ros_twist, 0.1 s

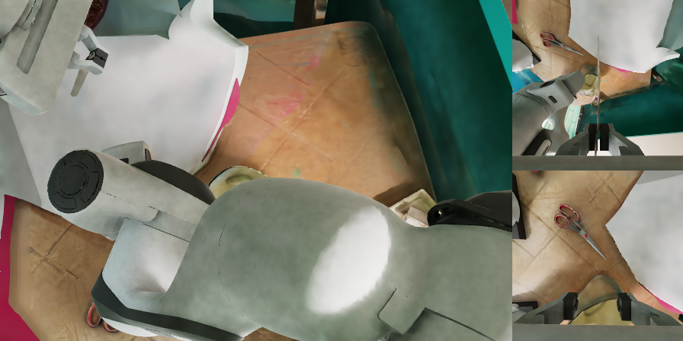R 273 53 197, 10 -20 -98, 99 2 10, 43. L 426 86 416, -25 -64 -73, 93 -37 0, 2. Camera -5 -40 1053, 37 -6 -93, -17 -99 0

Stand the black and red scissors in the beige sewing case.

right_twist: {linear: {x: -0.044, y: 0.089, z: -0.101}, angular: {x: -0.07, y: 0.06, z: 0.61}}
right_gripper: {position: 0.046}
left_twist: {linear: {x: 0.000, y: 0.000, z: 0.000}, angular: {x: 0.00, y: 0.00, z: 0.00}}
left_gripper: {position: 0.000}
